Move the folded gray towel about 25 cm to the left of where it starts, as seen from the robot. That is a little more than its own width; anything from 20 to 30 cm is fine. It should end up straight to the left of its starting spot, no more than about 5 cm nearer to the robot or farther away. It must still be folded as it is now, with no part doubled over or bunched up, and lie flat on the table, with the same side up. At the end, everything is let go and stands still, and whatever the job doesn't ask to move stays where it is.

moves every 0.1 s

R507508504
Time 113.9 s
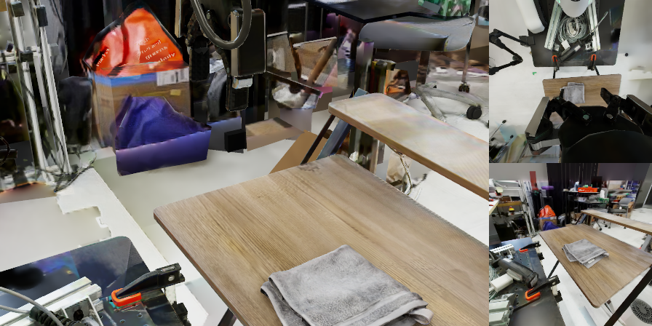C528 R491563401496600500453498589087e389477347

R514517508
R526532515500501499500
R535545521
R544559527
R550569531
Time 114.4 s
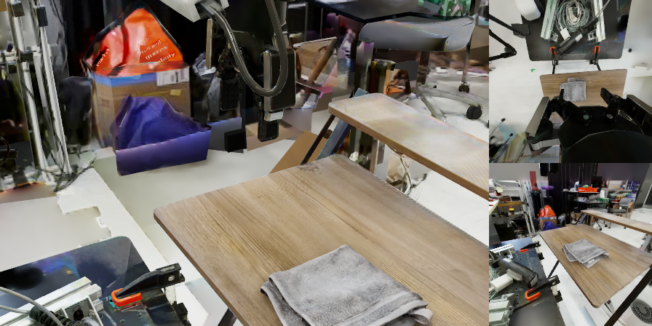C528 R501576406498600501454499589087e400475353

R553575533499501501500
R555577536
R554579536499502500500
R553580536
R550582534
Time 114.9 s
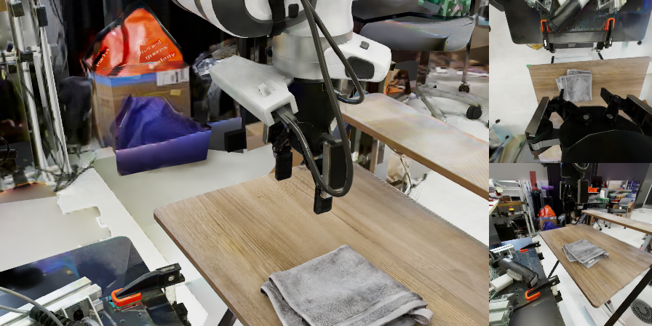C528 R518606416499600500454499589087e429477369

R548584533
R543581529500502500500
R539578527
R531567522500503499500
R526557519500503499500
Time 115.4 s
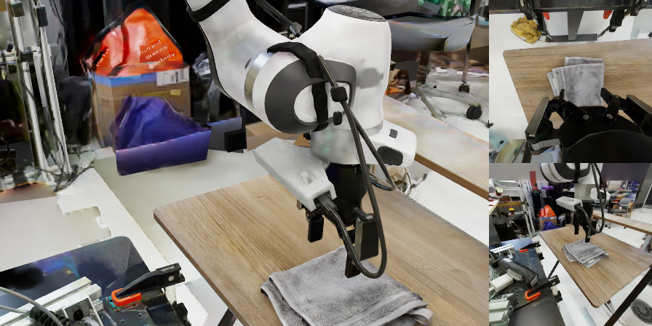C528 R530635422499600500455500589087e454490382

R519541516
R515529513
R512515510
R509505508
R507500507
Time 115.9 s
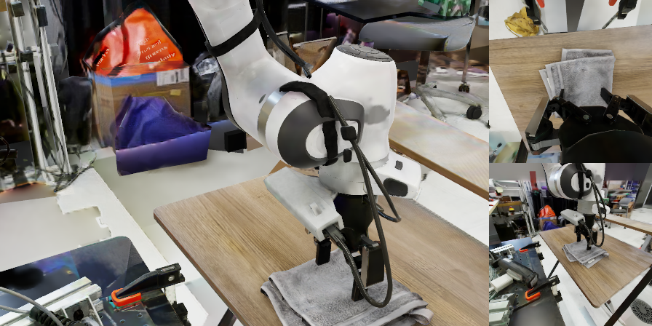C528 R533645425499600500455500589087e461497386

R506498506
R504498505
R504498505
R503499504
R502500502
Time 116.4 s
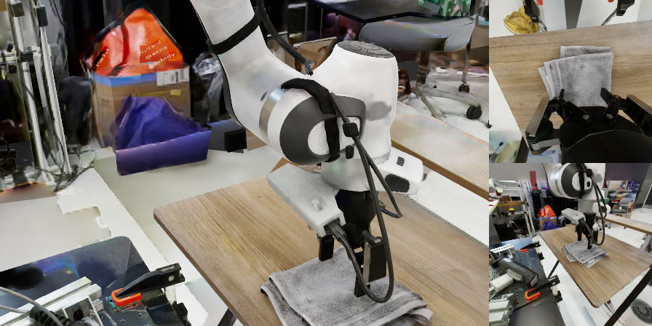C528 R535644426500600500456500590087e461497387

hold
hold
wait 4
R499502500
R498504502
R497507504
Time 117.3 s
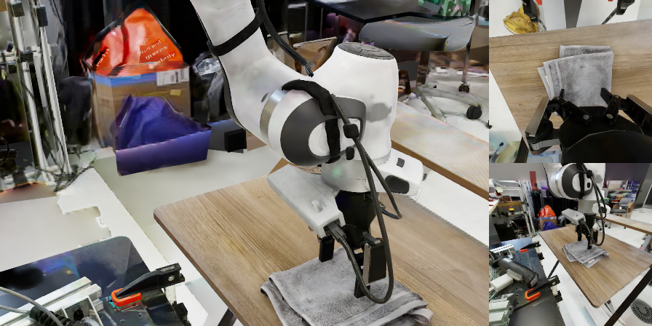C528 R534645426500600500457500590087e461498387

R498506504
R499507505
R500508505
R500509505
R500510504
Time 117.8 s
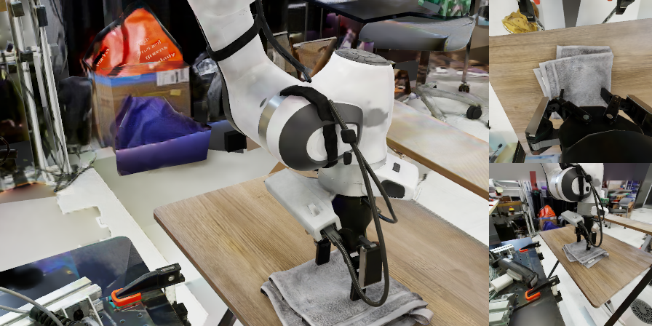C528 R533647428499600500456500590087e462499388

R500511503
R500510503
R501510502
R501510502
R502509502
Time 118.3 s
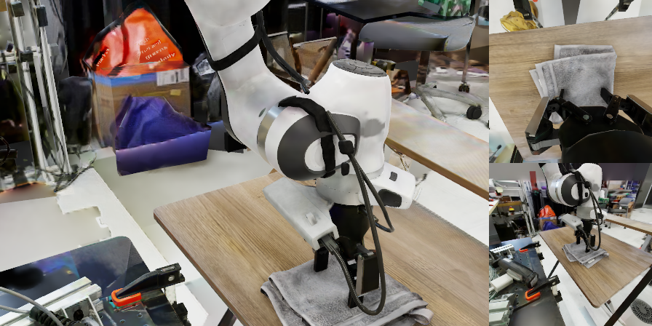C528 R533651428499600499456500590087e464501389

R502509502
R502511502
R502511502
R501513502
R501516502
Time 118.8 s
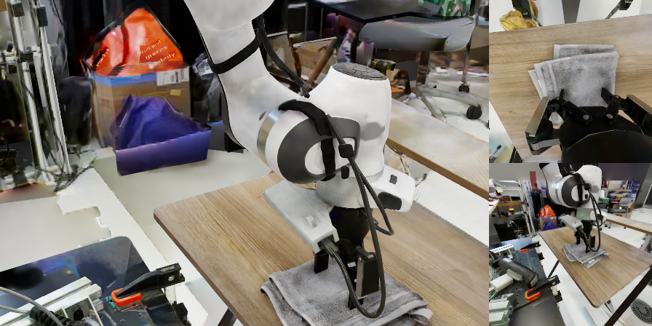C528 R533652428499600500456500590087e464502390

R500500500
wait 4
R498502503
R496503507
R490503518
R484503528
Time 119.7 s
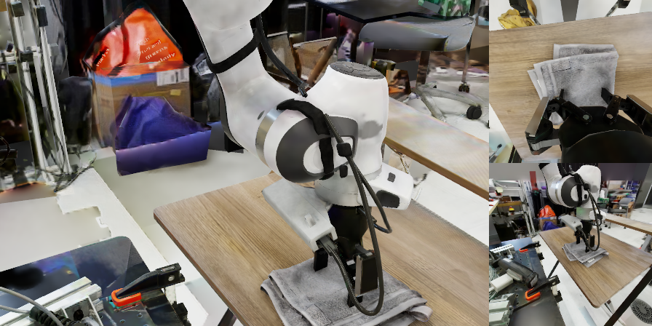C528 R533652430500600500457500590087e464502391

R476503543
R471504553
R469504559
R469504561
R471504560
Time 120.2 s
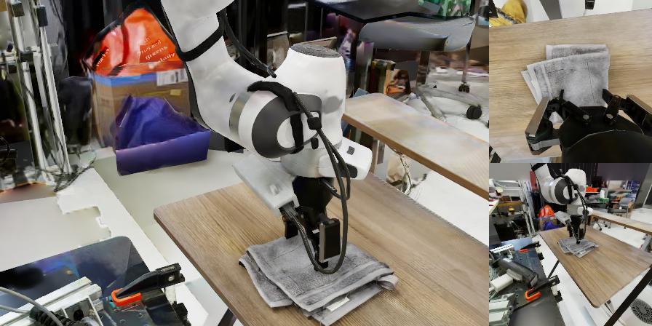C528 R522651451501600501456499590087e459503399

R472505558
R472505557
R472505557
R472504557498500502500
R472504558
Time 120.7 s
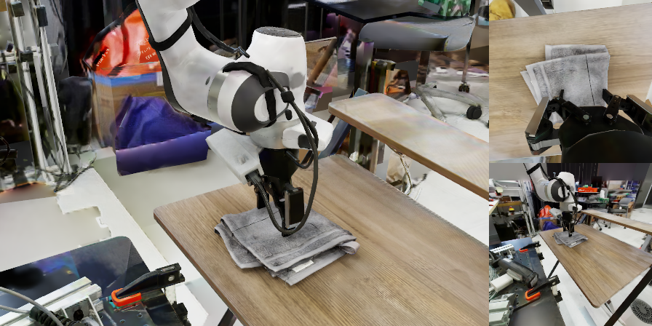C528 R511651474501600502456499590087e454506409

R476505551
R479505544
R486505532
R491505523
R495504513
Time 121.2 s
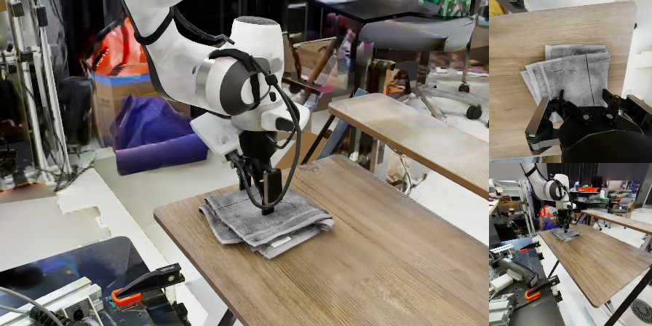C528 R504652489501600502456499590087e451510415

R497504507
R498496503
R498489501
R498472501
R498457500
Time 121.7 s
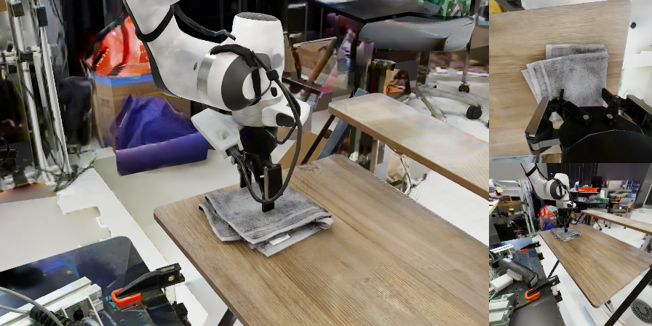C528 R504650491501600501457499590087e450510415

R497440498
R495429496
R494432494
R492440492
R491456490
